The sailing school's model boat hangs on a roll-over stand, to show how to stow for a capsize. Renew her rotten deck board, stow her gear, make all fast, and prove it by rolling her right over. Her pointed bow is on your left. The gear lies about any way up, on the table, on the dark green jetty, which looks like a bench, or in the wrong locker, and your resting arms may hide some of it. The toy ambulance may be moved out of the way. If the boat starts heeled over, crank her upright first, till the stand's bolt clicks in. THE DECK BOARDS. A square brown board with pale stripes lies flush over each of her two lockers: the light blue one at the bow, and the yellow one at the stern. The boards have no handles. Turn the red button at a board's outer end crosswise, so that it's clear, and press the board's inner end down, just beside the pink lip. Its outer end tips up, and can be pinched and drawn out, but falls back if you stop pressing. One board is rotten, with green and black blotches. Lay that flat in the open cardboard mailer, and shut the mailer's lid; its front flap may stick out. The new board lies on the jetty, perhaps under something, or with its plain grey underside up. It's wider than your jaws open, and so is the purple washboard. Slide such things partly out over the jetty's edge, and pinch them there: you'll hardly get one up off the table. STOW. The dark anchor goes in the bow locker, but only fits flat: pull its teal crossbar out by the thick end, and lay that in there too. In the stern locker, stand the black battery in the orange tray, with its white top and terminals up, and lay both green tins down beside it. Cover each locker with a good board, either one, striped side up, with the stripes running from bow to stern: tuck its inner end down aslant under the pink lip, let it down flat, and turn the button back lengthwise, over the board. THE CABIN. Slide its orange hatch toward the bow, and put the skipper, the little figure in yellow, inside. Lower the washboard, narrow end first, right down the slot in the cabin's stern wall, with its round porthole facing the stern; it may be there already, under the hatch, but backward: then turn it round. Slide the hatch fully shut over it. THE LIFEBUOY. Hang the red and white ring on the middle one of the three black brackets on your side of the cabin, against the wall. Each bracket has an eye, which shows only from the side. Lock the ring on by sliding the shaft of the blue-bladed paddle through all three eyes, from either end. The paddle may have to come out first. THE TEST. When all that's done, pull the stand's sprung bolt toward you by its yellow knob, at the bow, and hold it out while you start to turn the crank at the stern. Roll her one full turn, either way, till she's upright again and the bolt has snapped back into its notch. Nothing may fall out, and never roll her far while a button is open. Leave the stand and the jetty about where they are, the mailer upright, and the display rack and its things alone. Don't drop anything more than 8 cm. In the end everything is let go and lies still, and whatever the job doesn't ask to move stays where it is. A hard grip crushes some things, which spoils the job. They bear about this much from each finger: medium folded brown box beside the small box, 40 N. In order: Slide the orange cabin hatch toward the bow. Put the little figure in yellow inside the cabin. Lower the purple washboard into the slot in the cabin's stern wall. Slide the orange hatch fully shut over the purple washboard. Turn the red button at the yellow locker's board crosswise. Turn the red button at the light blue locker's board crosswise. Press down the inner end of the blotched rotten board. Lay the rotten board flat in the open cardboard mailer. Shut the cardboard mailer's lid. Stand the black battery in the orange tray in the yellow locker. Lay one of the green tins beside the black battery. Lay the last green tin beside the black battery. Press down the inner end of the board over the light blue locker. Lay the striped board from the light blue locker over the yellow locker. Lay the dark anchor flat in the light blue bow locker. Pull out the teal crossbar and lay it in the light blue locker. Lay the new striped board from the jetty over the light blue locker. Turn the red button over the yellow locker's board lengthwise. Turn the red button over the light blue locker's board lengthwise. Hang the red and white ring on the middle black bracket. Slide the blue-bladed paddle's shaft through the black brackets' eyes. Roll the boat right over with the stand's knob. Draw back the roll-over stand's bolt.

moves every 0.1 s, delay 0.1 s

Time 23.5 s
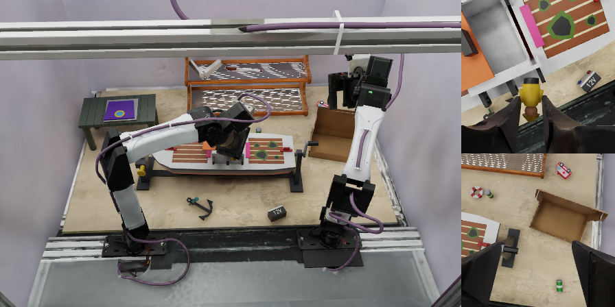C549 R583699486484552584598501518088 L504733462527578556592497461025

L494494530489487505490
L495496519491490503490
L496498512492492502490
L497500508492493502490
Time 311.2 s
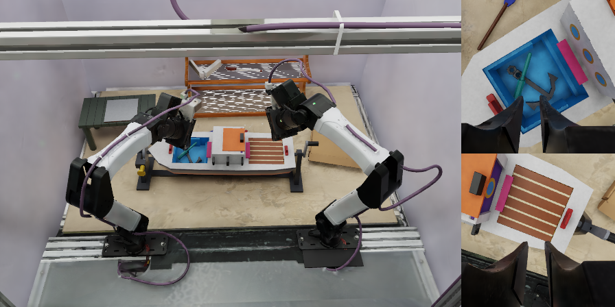C549 R534727472474576559593503537023 L463742481536572560586500449019

hold
hold
hold
hold
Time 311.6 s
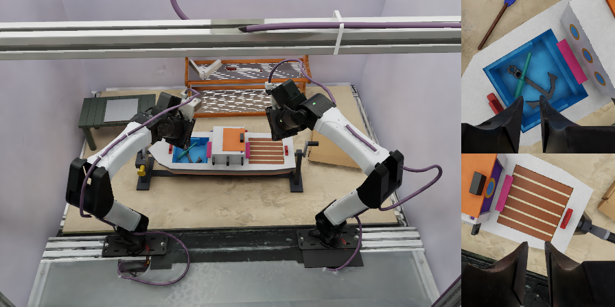C549 R534727472474576559593503537023 L463742481536572560586500449019

L488498510501497499540
L476496519501493499540
L466495527502490499540
L476496522501493499530
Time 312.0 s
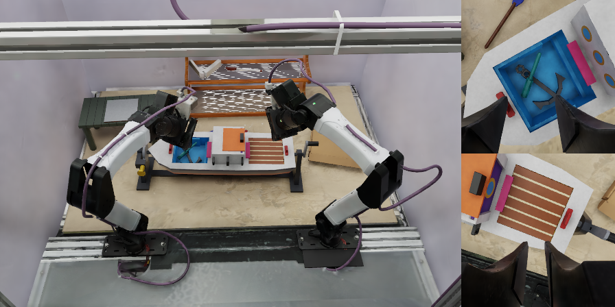C549 R534727472474576559593503537023 L459742484532572562588501453059

L479497521501495499525
L478496522501496499513
L471495527502494499500
L477496522502495499500
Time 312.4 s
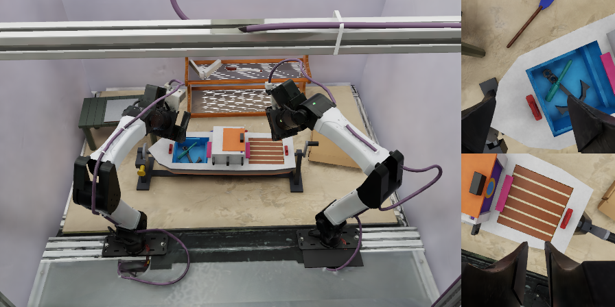C549 R534727472474576559593503537023 L449741491526572564592501462087

L478496522502495499500
L478495524502495498500
L471492531503493498500
L476494525503494498500
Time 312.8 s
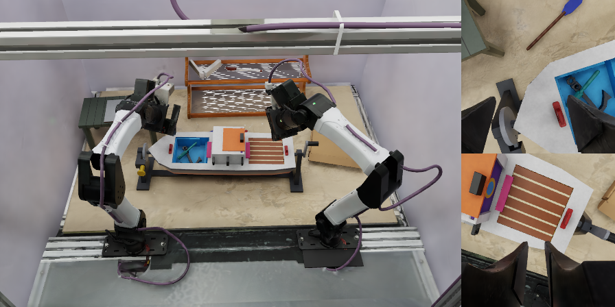C549 R534727472474576559593503537023 L440740497520572566595501470087

L478495524503495498500
L478494525503495498500
L471492531503493498500
L476493526503494499500
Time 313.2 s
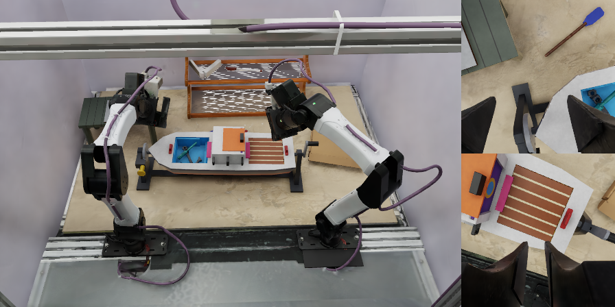C549 R534727472474576559593503537023 L433740502515572567597501477087

L476495525503494499500
L476495525503494499500
L469493531504492499500
L474494525503493499500
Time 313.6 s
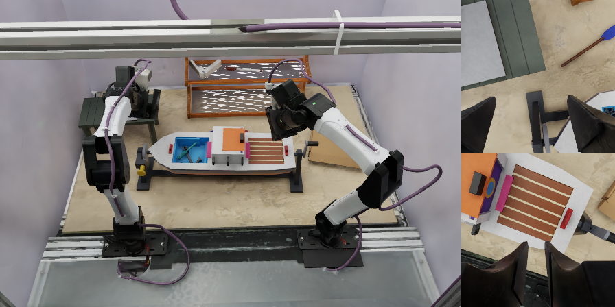C549 R534727472474576559593503537023 L423738511509572569599501487087

L474495525503493499500
L474494526503493499500
L470493529503491499500
L473496523502492499500
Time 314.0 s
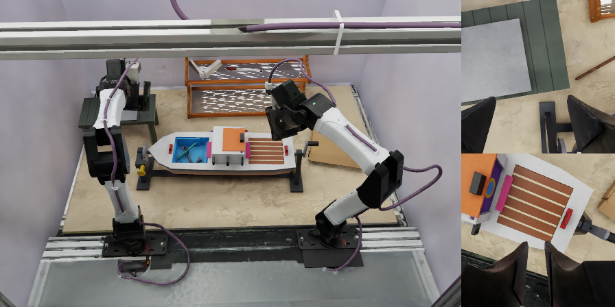C549 R534727472474576559593503537023 L414737518503571571600501494087

L476499519501492499500
L481499515501493498500
L482498515501493498500
L483500512501493498500
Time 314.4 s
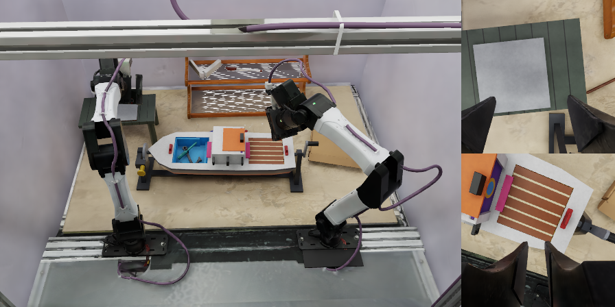C549 R534727472474576559593503537023 L408736524499570572600502500087

L486501509500494498500
L489502507500495498500
L490501507500495498500
L490501506500495498500
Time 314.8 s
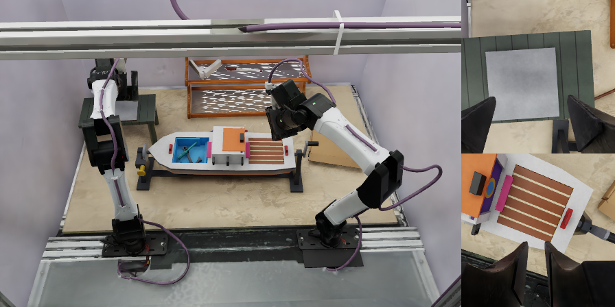C549 R534727472474576559593503537023 L403735528497569573600501504087

L490502506500495498500
L490502506499495498500
L493503504499496498500
L495503502499497499500
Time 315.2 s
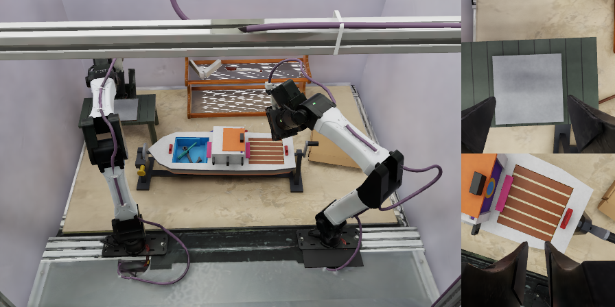C549 R534727472474576559593503537023 L401734530495568573600501506087

L497504500499497499500
L498503499499497499500
L498503500499497498500
L498503500
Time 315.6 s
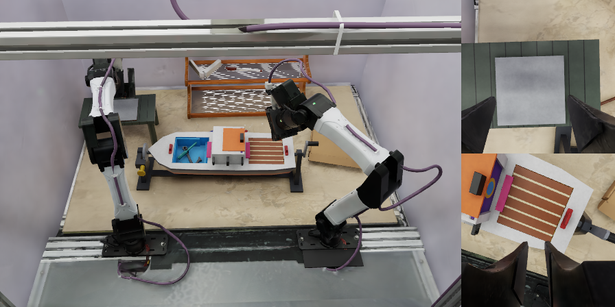C549 R534727472474576559593503537023 L400735530494569573600501507087

L499503500
L498503500
L499501500
hold
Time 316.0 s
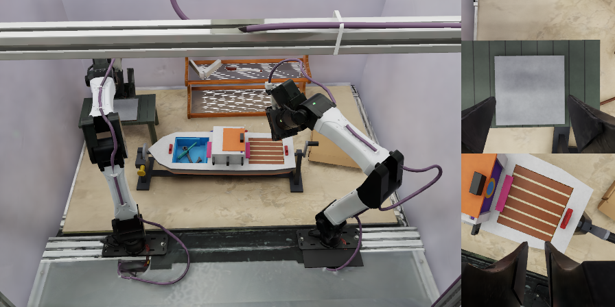C549 R534727472474576559593503537023 L400735530494569572600499509087

hold
hold
hold
L498506514498501500473
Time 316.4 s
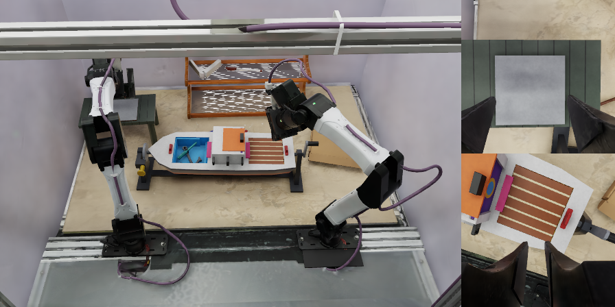C549 R534727472474576559593503537023 L400735530494569572600499510087

L496511527496501500473
L494516537494500500480
L495522536492500500500
L497521527492500500500
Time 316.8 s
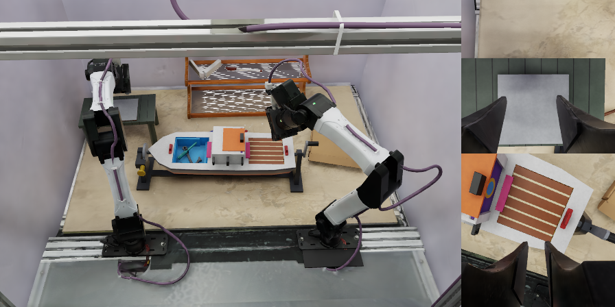C549 R534727472474576559593503537023 L397738540493571570599499510060

L499516521493501500500
L502510513494501500500
L505510507496501500500
L506513502496501500500
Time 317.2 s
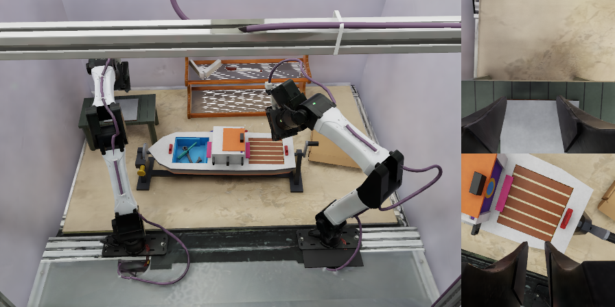C549 R534727472474576559593503537023 L394743548493574567599500511060

L507514499497502500500
L508515500497502500500
L508518500497502499500
L508520500497502499500
L508523500498502500500
